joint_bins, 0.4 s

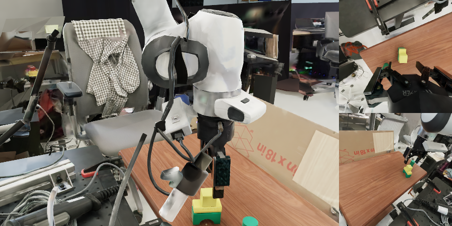R joints 10 23 -17 -137 17 160 -4, 493 -85 94, 1 0 -100, 31 95 0, 85. Camera 197 -553 479, 36 85 -38, 92 -39 0

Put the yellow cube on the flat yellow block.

133 104 120 126 106 108 144 246
